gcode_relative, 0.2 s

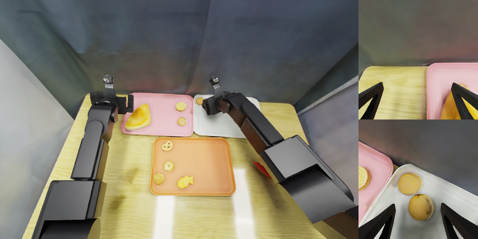R 635 -123 41, 57 29 -77, 44 -90 -1, 65. L 614 262 109, 85 8 -52, 1 -99 -14, 99. Base. Camera 215 25 615, 50 -2 -86, 0 -100 2

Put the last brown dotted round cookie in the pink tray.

T1 G91 G1 X6.6 Y-2.3 Z-1.7 A0.4 B-1.0 C0.0 S65.9
